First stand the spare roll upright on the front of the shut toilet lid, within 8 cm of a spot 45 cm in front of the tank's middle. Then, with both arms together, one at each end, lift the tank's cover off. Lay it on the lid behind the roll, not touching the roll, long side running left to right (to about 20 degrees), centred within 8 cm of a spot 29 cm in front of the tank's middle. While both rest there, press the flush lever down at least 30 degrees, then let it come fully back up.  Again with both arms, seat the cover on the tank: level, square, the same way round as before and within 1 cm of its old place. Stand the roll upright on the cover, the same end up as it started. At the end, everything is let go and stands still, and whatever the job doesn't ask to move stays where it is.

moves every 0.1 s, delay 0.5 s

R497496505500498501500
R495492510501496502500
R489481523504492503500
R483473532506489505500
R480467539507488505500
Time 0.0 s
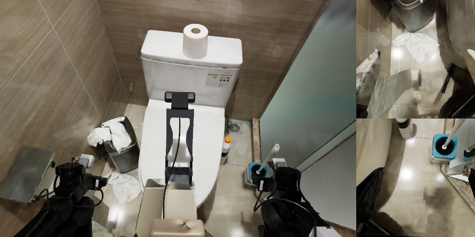C557 R585705318507574567599500489096 L422706322506576565599505486095

R479466541507487505500
R480465543508487505500
R479465544508486506500
R477465543508486506500
R477465543508486506500
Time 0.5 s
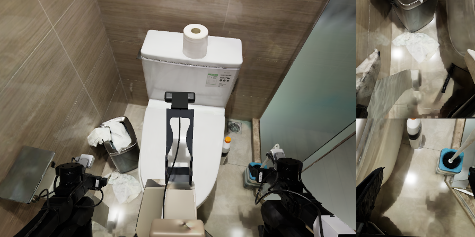C557 R578694331492568572600505506096 L422706322506576565599505486095

R480466544509488504500
R477466544509486506500
R479467544509487505500
R476467543509487507500
R476467543509487507500
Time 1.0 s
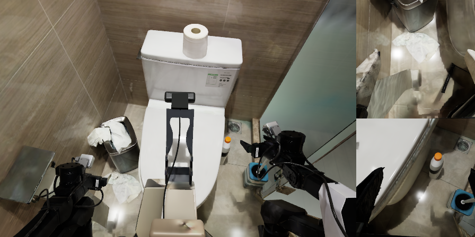C557 R569677351469556577595510531096 L422706322506576565599505486095

R477467543510487506500
R477467544511488506500
R479469545511489505500
R476470544511488506500
R475470545511489506500
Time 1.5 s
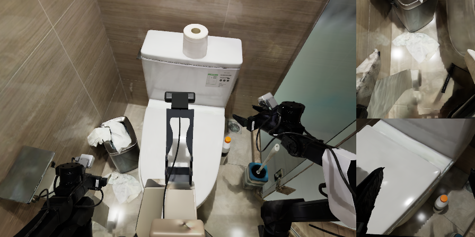C557 R560662370450541576586511551096 L422706322506576565599505486095

R477475539509491506500
R478480533508492506500
R480483530507493505500
R479483530506494505500
R479485529505496505500
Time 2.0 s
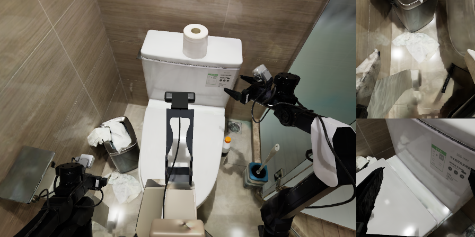C557 R549646391432521571573505568096 L422706322506576565599505486095

R481488525505496505500
R486493516503497503500
R488493512502499501500
R488491510501500502500
R488488508
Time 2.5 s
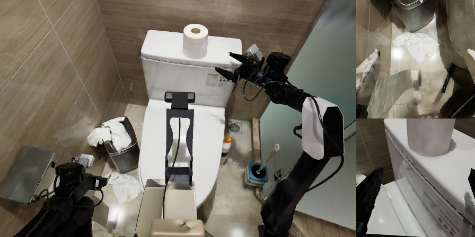C557 R540636408424505565565500576096 L422706322506576565599505486095

R490492506501500502500
R491494505
R493494504
R495495503
R494494503500501501500
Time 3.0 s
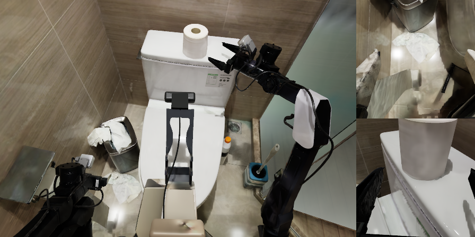C557 R535633414424501565565499576096 L422706322506576565599505486095

R492493503500502500500
R493494500
R497496499
R500498499
R500497499
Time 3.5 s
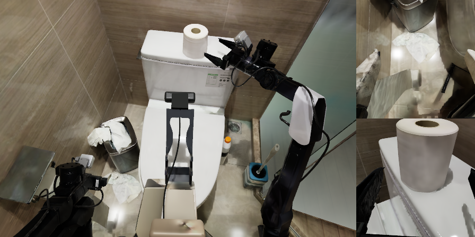C557 R532631417425501566566499575096 L422706322506576565599505486095

R500498499
R500498499
R501498499
R501498500
hold
hold
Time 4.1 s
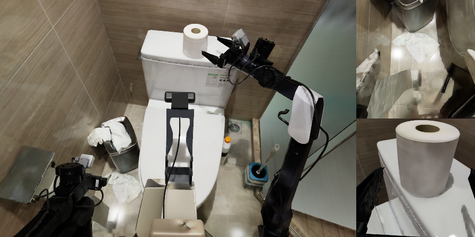C557 R530630417425501566566499575096 L422706322506576565599505486095

hold
hold
R496502502500501500500
R492504504
R482508509500503501500
R476511513500505500500
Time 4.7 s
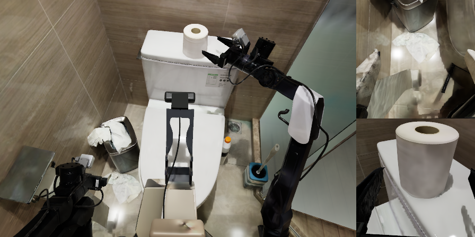C557 R530630417425501566566499575096 L422706322506576565599505486095

R479509508
R482506508499501501500
R486503511500503501500
R487502511
R486504509500502500500
R490504506
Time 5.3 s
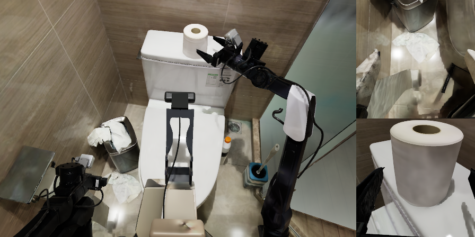C557 R524633421428501570570499572096 L422706322506576565599505486095

R492502504
R494501505500501499500
R494501506
R492502505500501500500
R493503504
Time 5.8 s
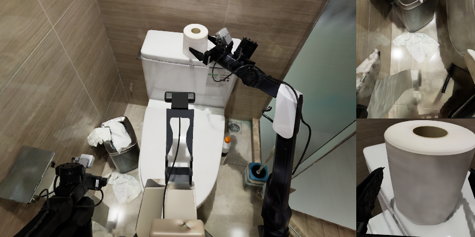C557 R519634425432500573573500568096 L422706322506576565599505486095

R493502503500501500500
R496501502500501500480
R497501501500500500480
R498501500500500500487
R498502500500500500490
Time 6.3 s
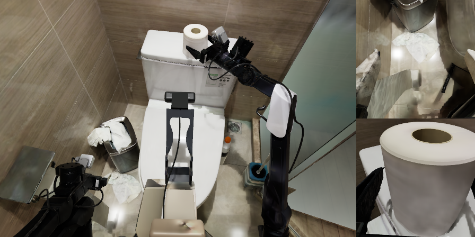C557 R517634428433501574574500567096 L422706322506576565599505486095

R498501499500500500492
R499501500500500500492
R499501500500499500492
hold
hold
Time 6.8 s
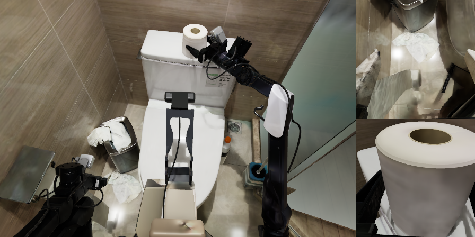C557 R517634428434501575575500566085 L422706322506576565599505486095

hold
hold
R500496500
R501492500
R501482489501497500490
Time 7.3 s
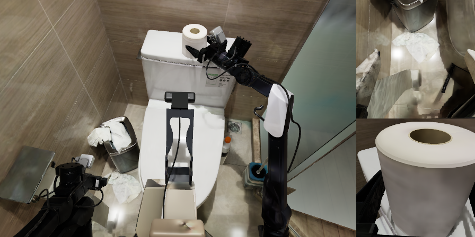C557 R516634428434500575575500566085 L422706322506576565599505486095

R502472478501493501490
R503478468501488502490
R507483465502487504490
R508491471502490503490
R505499472502491502490
R503506470502490502490
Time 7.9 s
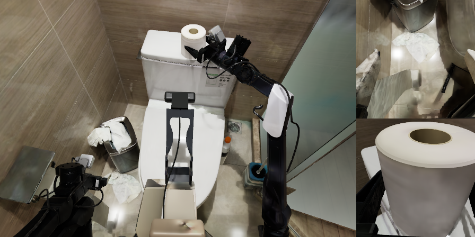C557 R513633424429505570570499571084 L422706322506576565599505486095

R504509472501491501490
R505514476501493501490
R504516478502493502490
R504521477501493501490
R504513486500496500490
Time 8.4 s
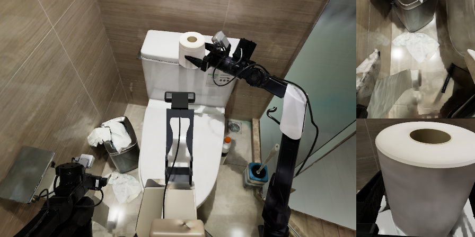C557 R512634407415502552552500585084 L422706322506576565599505486095

R504513487501497500490
R504515483502495502490
R503524478501494501490
R503516485501497500490
R503514484501497500490
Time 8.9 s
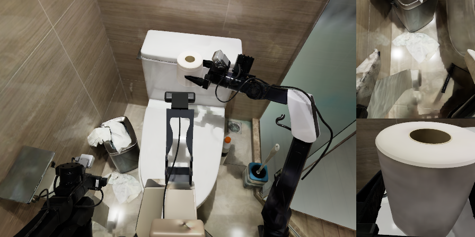C557 R511644397409503541541500591084 L422706322506576565599505486095

R503514480502495502490
R502520475501494501490
R502515483501497500490
R502512482502497501490
R503511477503496502490
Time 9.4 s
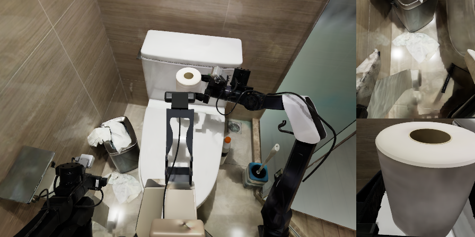C557 R510655387405502532532501595084 L422706322506576565599505486095

R502517470501494501490
R502511480501496501490
R502509480502496502490
R501510475503496502490
R500516468501494501490
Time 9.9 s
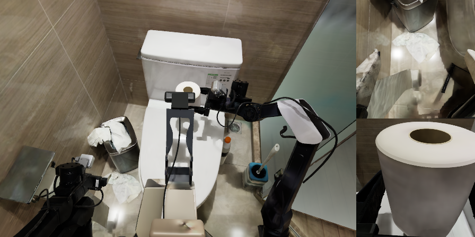C557 R510664377403502524524500597084 L422706322506576565599505486095

R501509478501496501490
R501509478501496501490
R500512474502495501490
R499516467501494501490
R499510477500496501490
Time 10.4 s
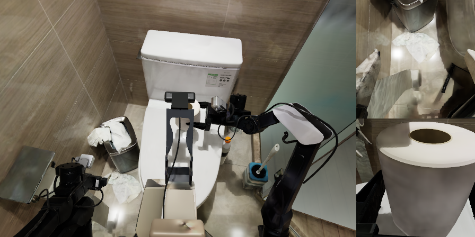C557 R509674363401502514514501599084 L422706322506576565599505486095

R499511477500496501490
R498514475502495501490
R497519468501494501490
R497514477500496500490
R496516480500496500490
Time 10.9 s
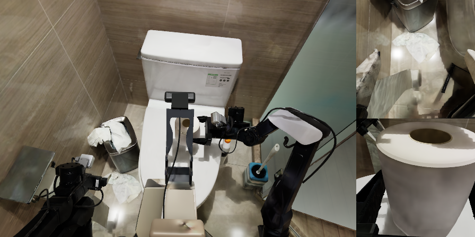C557 R509681352400503507507502600084 L422706322506576565599505486095

R496517483501497500490
R495521481500496500490
R497515486
R496512493
R495511498
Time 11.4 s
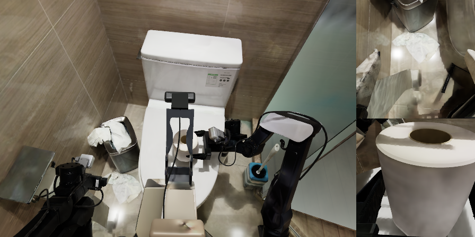C557 R507689341400504501501500600084 L422706322506576565599505486095

R495511499
R496510499
R497505499
R498504500
R499504500
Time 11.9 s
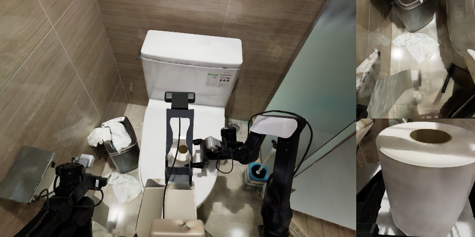C557 R505697336400504498498500600084 L422706322506576565599505486095

R500505501
R501504501
R501503501
R500502501
hold
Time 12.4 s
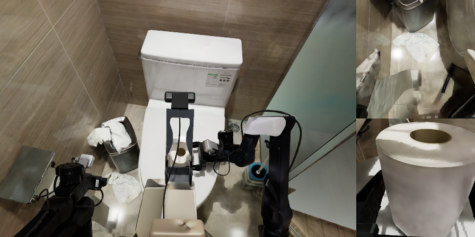C557 R504702336400504497497501600084 L422706322506576565599505486095

hold
hold
R501500500501500499514
R501500500500500499512
R500500501500500499508
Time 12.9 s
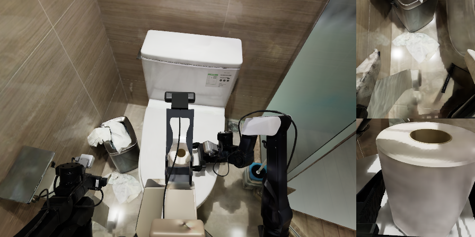C557 R504702336400503497497500600084 L422706322506576565599505486095

R500498501
hold
hold
hold
hold
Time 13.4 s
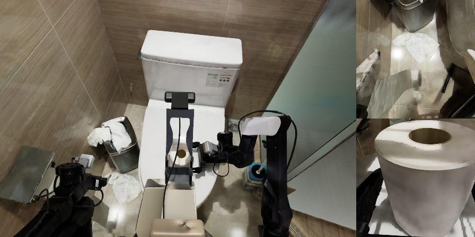C557 R504703335400504497497500600094 L422706322506576565599505486095

hold
hold
R505499501 L501498504500500499500
R511499502 L503495507500500498500
R524495502 L506489516502501495500
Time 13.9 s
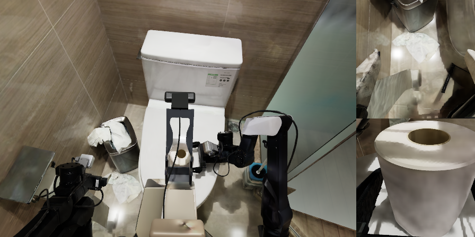C557 R504703335400504497497500600094 L422706322506576565599505486095

R533492502 L508484525504500493500
R528492503 L508486521503501494500
R526488509499504499500 L506486522503500495500
R527483513497506499500 L508483526504500493500
R529480516496507499500 L508481530504501493500
R529475524495511499500 L510477536505501491500
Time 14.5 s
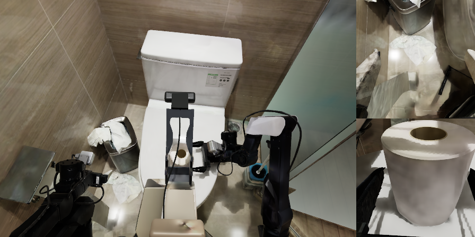C557 R513701336400504496496500600094 L425702328512574567599498485095

R528473530493514498500 L514474542506502488500
R523474529495513499500 L511475541506501490500
R518477525496512499500 L508479536505501491500
R514481522497510499500 L506482530504501493500
R514481522497510500500 L509481530504503491500
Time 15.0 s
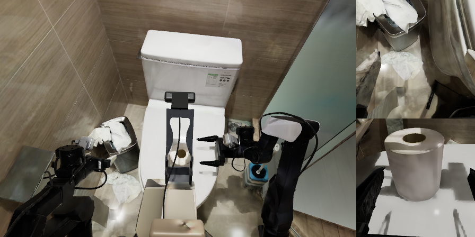C557 R524693342400505506506509599094 L429694339522568570598486483095

R514480524496511500500 L509480532505502491500
R513482522496511500500 L509481530505503491500
R513481522496511501500 L509482530504503491500
R514481523496511502500 L508481532504503490500
R514482522497511501500 L506482531505502492500
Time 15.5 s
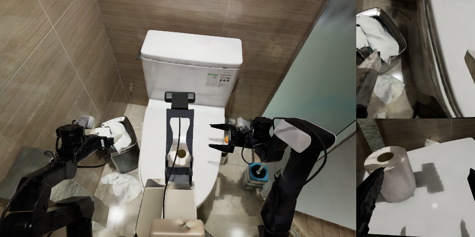C557 R534682354404507526527521594094 L435682357535556575593471479095

R514483522496511501492 L502483532505501494491
R514481523496511503492 L507480531504504491491
R514482522497511503495 L505482531505503493495
R515483522496511503492 L505482532505503492492
R515482522496511503492 L507481532504505490492
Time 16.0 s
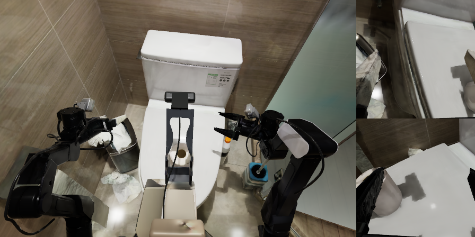C557 R541674365410508543543532585093 L440673371547544577586457472094

R514482521497510503495 L505481531505504492500
R515482521497510504492 L504482531505504492492
R517482523497511504493 L506481531505505491493
R516484522497510504500 L505482531505504492500
R516484522497510505492 L506482531504505492492
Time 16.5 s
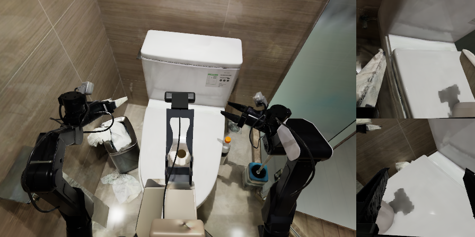C557 R547666375418507557555541573080 L444664384558531575576446464080

R517484523497511505492 L507481532505506491492
R517485522497510505495 L506482531505505491500
R517485523497510506492 L507484531505505492492
R520484525497510507492 L508482532505506491493
R518486524497509507495 L508483531505506492500
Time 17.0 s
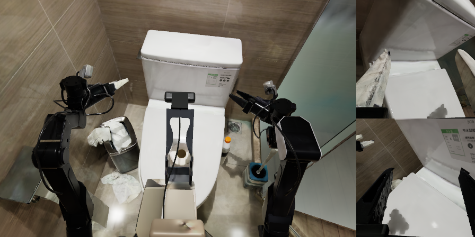C557 R555657385429504570562552559070 L447654399567517573565439455070

R519487527500508506500 L508488529505505493500
R518487528500507508500 L509490527504504494500
R517490528500506508500 L510492525503504494500
R512495519500504505500 L507494517502503496500
R505499518500502503500 L507498514
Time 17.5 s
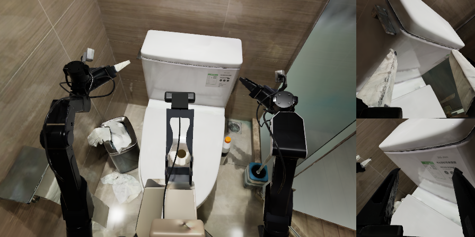C557 R564649396442499582564562546058 L451645414574501567550433445059

R501500518 L507500513
R499501517499501503500 L507500512500500498500
R499501514 L506501511
R499501511 L506501509
R499501510500500502500 L505501507
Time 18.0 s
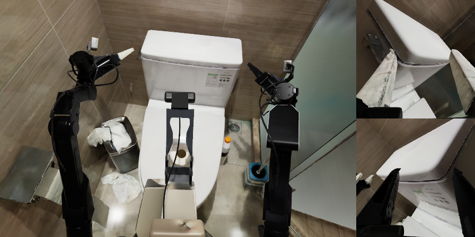C557 R571644406450493586561568541058 L455642423577492563542433439059

R500501506 L503500504
R498503505 L503502505
R496503506500499500500 L504502506
R495503507 L505503506
R497504505 L504503505
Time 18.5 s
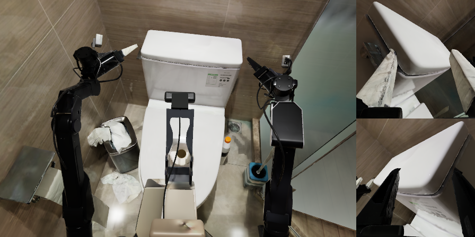C557 R570643413451491587559570540058 L458641428577491563541432439059

R498503503 L502502503
R499502501 L501501502
hold
hold
hold
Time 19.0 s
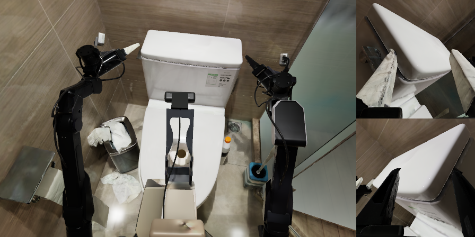C557 R569644415451491587559570541058 L460642430577491563541432439059

hold
hold
hold
hold
hold
R494504502499500499500 L505505501
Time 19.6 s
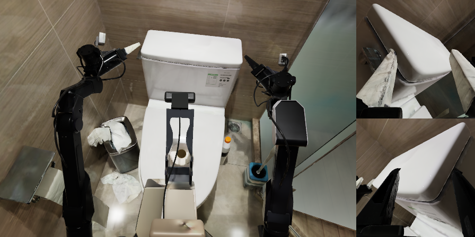C557 R569644415451491587558570541058 L460642430577491563541432439059

R488507503 L509509502
R485504503 L512509502
R486500504 L513506502
R487497501501497502500 L514503499499504499500
R486496497501495502500 L514502495499507498500
R486490493502493502500 L513497491500508497500
R482482489504490502500 L517493486501511496500
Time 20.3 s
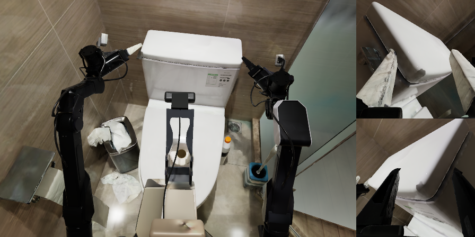C557 R566647417451493587560570539058 L463644431577491563542432439059

R482472486508489502500 L515481483505510495500
R482462484512489502500 L513470481509510494500
R482454482514489502500 L511464480510510494500
R482447480516489502500 L510458479511510494500
R482443479516489502500 L510454479511510494500
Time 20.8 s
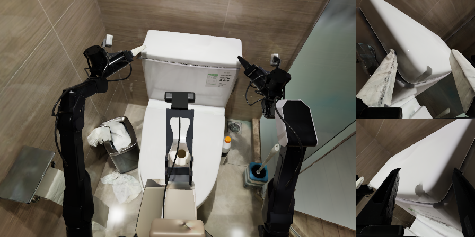C557 R563646417451492587559570540059 L466645431578491561540432439060

R482439479516489501500 L509450480511509494500
R482436478516489501500 L509449480511509494500
R482435477517489501500 L509448479512509494500
R481437476517489501500 L508450478511510494500
R481438474517489501500 L508452476511510494500
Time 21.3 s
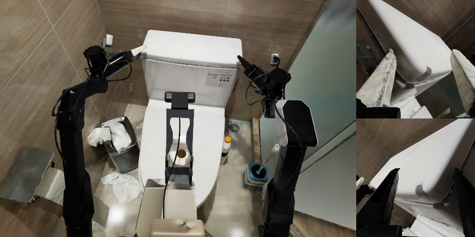C557 R563645418451492587559570540060 L466644431579491561540432438061

R481441469517488501500 L508455471511510494500
R480443465517488501500 L507456467511510494500
R480445460517488501500 L506459463511510494500
R480447457517488502500 L505462461511510494500
R480450456517489502500 L505464459510510494500
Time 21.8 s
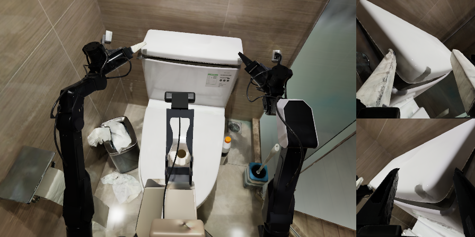C557 R563643418451492587559570540061 L466641431579491561540432438062

R481451456516489502507 L505465459510509494500
R481452457515488502500 L505466460510509495500
R482452458516488502500 L505467461510509495500
R482453462516488502500 L505467464510509494500
R483453465516489502500 L505468467510509494500
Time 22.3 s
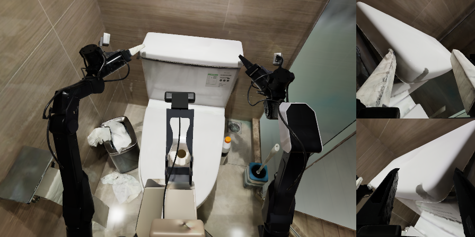C557 R562642411451492587560570540061 L465640424579490561539432438062

R484458470515489502500 L506473472508510495500
R484464474513489503500 L507479476506510495500
R485476480509489503500 L509490481503509496500
R486486485505490502500 L511501485500509497500
R488494489502491502500 L509507490498507498500
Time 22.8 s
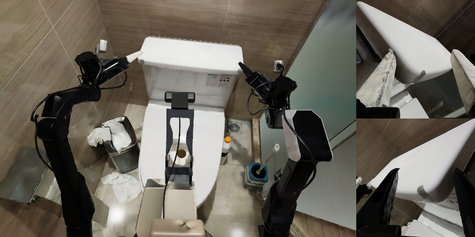C557 R561642403451492587560570540061 L464640415579489561540433437062

R490500492500493501500 L508511493496506499500
R491502494499494501500 L507511494495505499500
R495503496498496501500 L503510497496502500500
R498504498498498500500 L501509500496500501500
R499504499498499500500 L500509501497499501500
